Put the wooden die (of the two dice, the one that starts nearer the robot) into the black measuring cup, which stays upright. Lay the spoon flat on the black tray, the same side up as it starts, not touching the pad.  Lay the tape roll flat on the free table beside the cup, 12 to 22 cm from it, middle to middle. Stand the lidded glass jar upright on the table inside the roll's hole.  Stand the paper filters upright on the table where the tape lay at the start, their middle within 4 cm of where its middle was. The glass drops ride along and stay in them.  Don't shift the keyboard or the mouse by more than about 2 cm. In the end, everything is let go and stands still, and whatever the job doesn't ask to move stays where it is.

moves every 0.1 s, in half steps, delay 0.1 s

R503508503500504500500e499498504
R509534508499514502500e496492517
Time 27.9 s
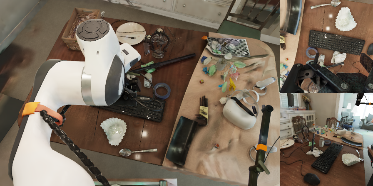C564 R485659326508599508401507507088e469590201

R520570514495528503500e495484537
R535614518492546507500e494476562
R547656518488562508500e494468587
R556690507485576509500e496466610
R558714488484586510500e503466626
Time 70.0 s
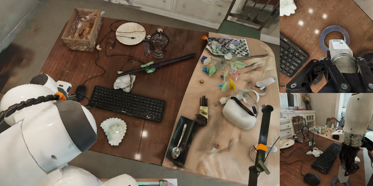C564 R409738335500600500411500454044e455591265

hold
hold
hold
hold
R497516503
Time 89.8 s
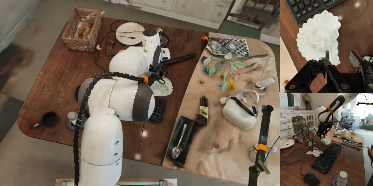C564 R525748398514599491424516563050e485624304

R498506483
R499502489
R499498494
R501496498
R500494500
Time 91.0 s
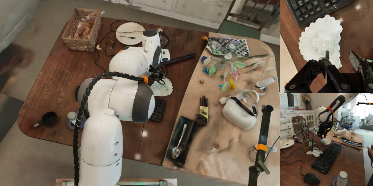C564 R525749395513598489424517562050e485623304

R568502467503524493500e523492490
R606502445504540488500e537484483
R641502421510554485500e550478473
R664502399512566482500e557472464
R677502376515574479500e564466456
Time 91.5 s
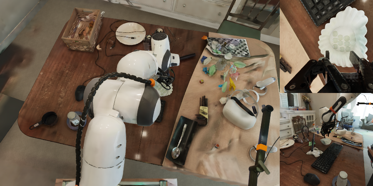C564 R542749386517597486438522575050e490622301

R678500356518582478500e564462449
R670498337519586477500e563458441
R659498322520588475500e560456435
R641498313522590476500e557454430
R621498309523588478500e551456428
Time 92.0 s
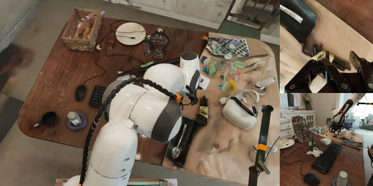C564 R579749355524595481488522597050e503617292

R600498313523586478500e543458427
R578498321522580479500e537460429
R557498338522574482500e528462433
R539498359521566484500e522466441
R525498384520556485500e516470449
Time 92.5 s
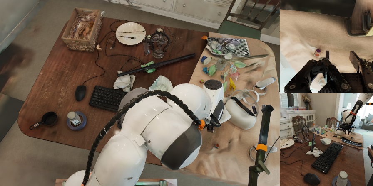C564 R599750318526594477540511591050e512611280

R512498415517544488500e510476459
R503498448515530491500e503482471
R498496480511518493500e500488484
R497496500509510495500
R497496510507506495500
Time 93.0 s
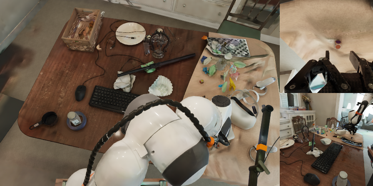C564 R602750302526594476560504580050e515608274

R500498513507504495500
R500498513505502497500
R500498513505502497500
R500498510
R499500507
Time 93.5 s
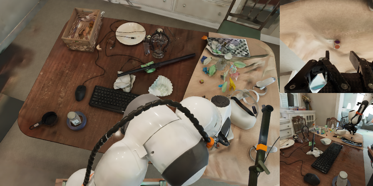C564 R602750303526594478561502579050e515607274

hold
hold
hold
hold
R509528492500496500494
R518554487500492500494
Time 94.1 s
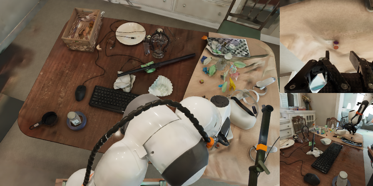C564 R602750304527594479561500579048e515608274

R521558484500492500495
R530578478500492500500
R538588479500490500500
R539582483497492500500
R541572487497494500500
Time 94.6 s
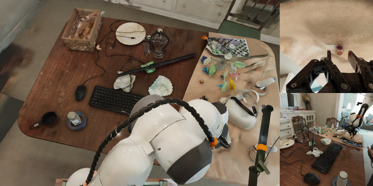C564 R603759301527594481559499581043e519612275

R538550495497494500500
R533532501498494499500
R529520503498494499500
R524514502
R524512499497494500460
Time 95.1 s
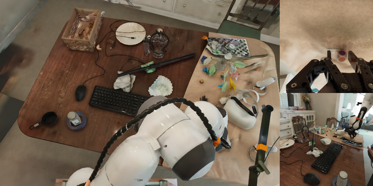C564 R605765300527594481558499581043e522617277

R523514498497496500460
R520514498497496500460
R513512497497498500471
R506508499500500500480
R500508497499500502480
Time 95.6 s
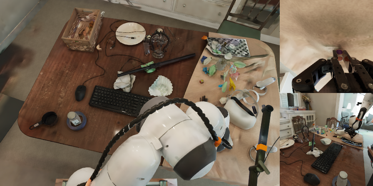C564 R608765300528594481556500583020e523618277

R497508497499500502480
R495508496
R495508496
R495508496
R495508496
R494482498
R493458499
R477418510
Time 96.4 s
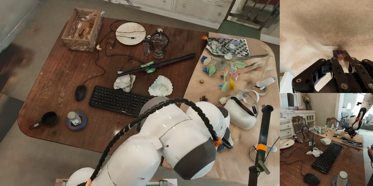C564 R608765300529594481556500583020e523617277

R460378521
R446358526
R433356526
R434392511
R443430500
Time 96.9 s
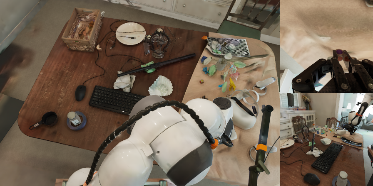C564 R606748305530593481555499583020e517609274

R454462491
R460480489
R466484491
R469480493
R474478497
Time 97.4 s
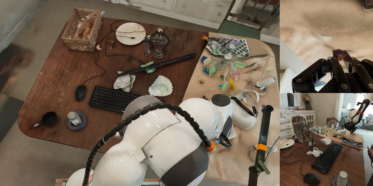C564 R603746304529594480556500583020e513605271

R480480499
R487486500
R494494498
hold
R504506498
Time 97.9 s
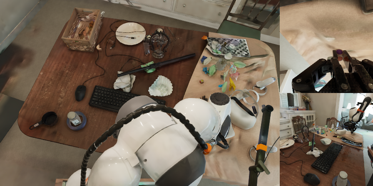C564 R600742304528594481556500583020e511602270

R506506499
R507506501
R507504501
R507504501
R507504501
R506506502
R505506504
R506504505
R506502505
R499502517501496498490e499504507
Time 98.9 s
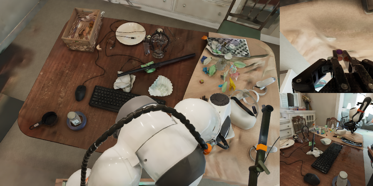C564 R600743304528594480556501583020e511602270

R476504552502484501490e491502514
R438506602500466503490e476502527
R391510661499446507490e460502540
R333512710500426510490e443502552
R366510659499444507490e454500538
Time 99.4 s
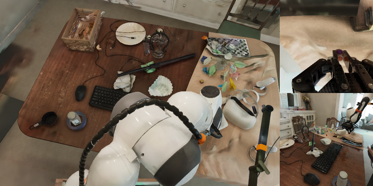C564 R587744324529595486535503594020e506603275

R329510670499432507490e443500542
R280510680497414510490e430498542
R327508635498430509490e445498530
R260508648498416509490e425498532
R198508647497398510490e408496531
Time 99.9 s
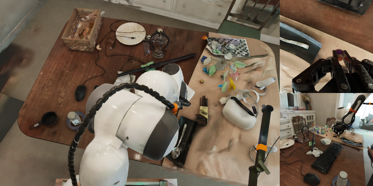C564 R554746354528596497492505600020e495603283

R261506605497420507490e428496519
R200506592497408507490e409494517
R303502547498436506490e441494506
R233502541498414506490e423494502
R159500521497394507490e403492496
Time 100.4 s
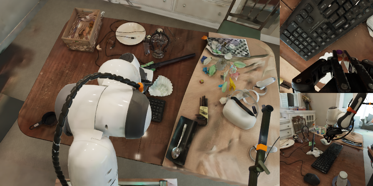C564 R502747376521597509440506580020e479604288

R226498505498416506490e423492494
R180496473498406506490e406492486
R299494469499434504490e441492483
R255492441499418504490e429490476
R212490404499404504490e420490466
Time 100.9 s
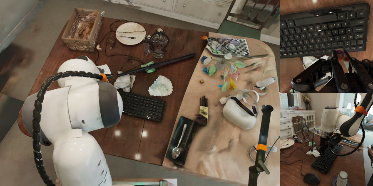C564 R445748377510598515406504534020e463604287

R275488416499424504490e437490470
R257488384499420504490e431488462
R268484364499416504490e434488454
R270482345501412506490e435486450
R292482340502420504490e442486448
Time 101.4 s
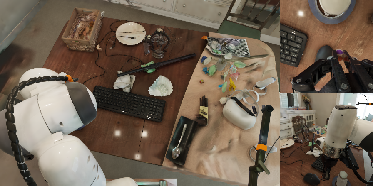C564 R395748357498599516402502479020e449604283

R345482361502436504490e457486455
R407484405503456503490e476486466
R466486452503476503490e495486478
R500486484503488503490
R513486497503494503490
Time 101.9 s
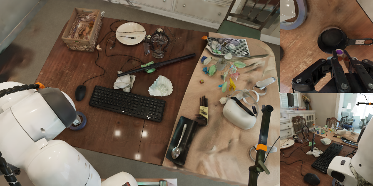C564 R368747336492599514415500447020e439603277

R513486497
R511486493
R511486493
R511486493
R509488495
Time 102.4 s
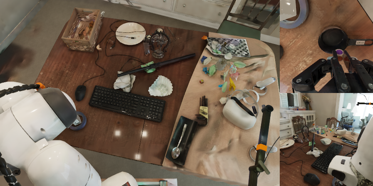C564 R369747336491599514416500446020e440603277

R505490497
R501496498
hold
hold
R497504500
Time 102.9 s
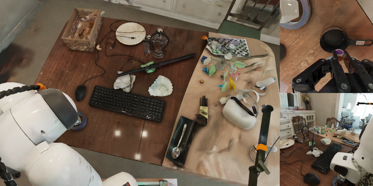C564 R370745336491598515416500446020e441602276

R497504500
R497504500
R497504500
R497504500
R497504500
R499504502
R501520506
R501536508
R502548510
R503556515
R500560516
R497560516
R494558513
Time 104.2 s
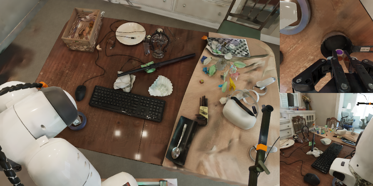C564 R372753335490599513416499445020e439605279

R491552511
R487542510
R487534510
R488528511
R490526512
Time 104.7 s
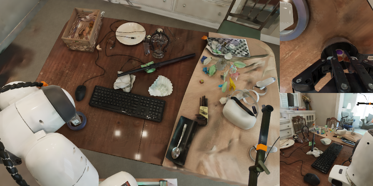C564 R372762335490599513417499445020e435610283

R490520512
R490520512
R488522511
R490522510
R490518510
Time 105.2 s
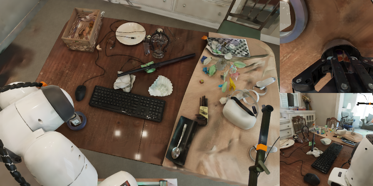C564 R372764335490599513417499445020e434612284

R491514511
R491508511
R491506511
R491506511504504498514
R491506511504504498512
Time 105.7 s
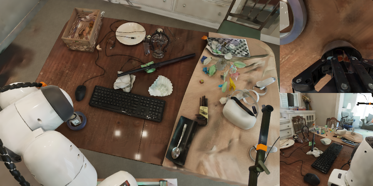C564 R372766336490599513417499445020e433614285

R492506509501502498512
R495504506
R499502504
hold
hold
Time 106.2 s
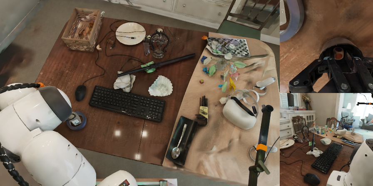C564 R371767337490598514416499446032e431615285

R504498498
R504498498
R504498498
R504498498
R503496500
R501496498
R501496498
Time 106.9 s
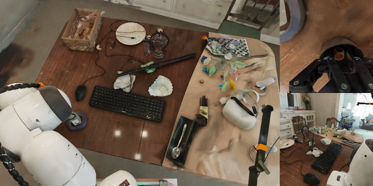C564 R371767337491599514416500446032e431615285

R501496498
R501496498
R501496498
hold
hold
hold
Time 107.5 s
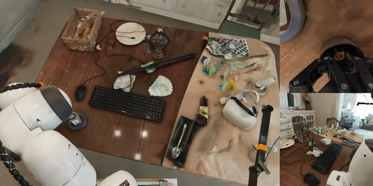C564 R371767337491599514416500446032e432614285

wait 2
R505466494
R507432488
R514390480500500500540
R521358474501500498540
R525360472500500500540
R528372469500500500540
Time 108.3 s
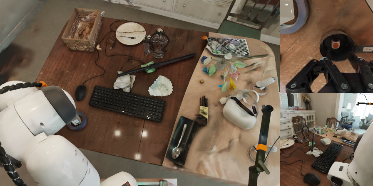C564 R370752337491598515416500446050e438606280

R523420472499500502533
R519460477497500500524
R512492482496500502514
R506506487
R502508491
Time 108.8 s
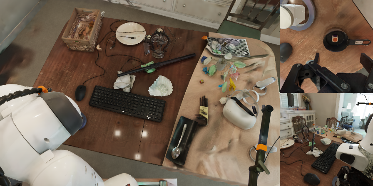C564 R374738334492598516416502446088e445597271

R498506493
R495504496
R494502498
R496502499
R494500501
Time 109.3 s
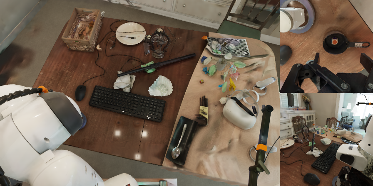C564 R374739333491599514416500446088e446597271

hold
hold
hold
hold
hold
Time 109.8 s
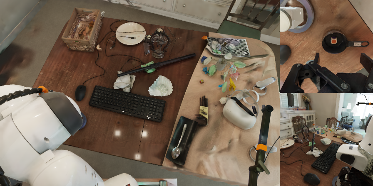C564 R374739333490598514416500446088e446597271

hold
hold
hold
hold
hold
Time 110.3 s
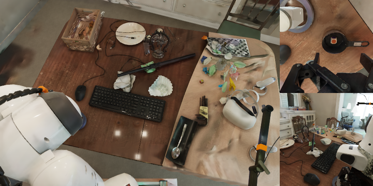C564 R374739333490598514416500446088e446597271

hold
hold
hold
hold
hold
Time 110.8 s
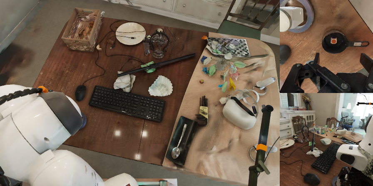C564 R374739333490598514416500446088e446597271

done
